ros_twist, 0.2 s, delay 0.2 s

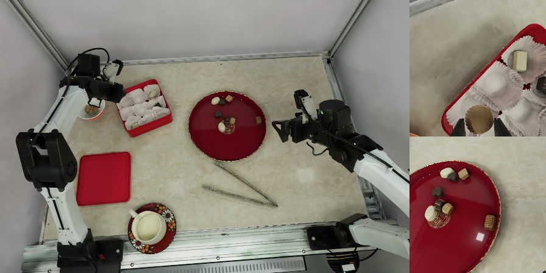R 351 -248 183, 66 40 -63, 36 -91 -20, 90. L 547 320 99, 46 -26 -85, -40 -92 7, 24. Camera -10 37 927, 40 -2 -92, -6 -100 0

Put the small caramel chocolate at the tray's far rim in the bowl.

right_twist: {linear: {x: 0.000, y: 0.000, z: 0.000}, angular: {x: 0.00, y: 0.00, z: 0.00}}
right_gripper: {position: 0.090}
left_twist: {linear: {x: -0.026, y: 0.132, z: -0.022}, angular: {x: 0.06, y: 0.02, z: -0.07}}
left_gripper: {position: 0.020}
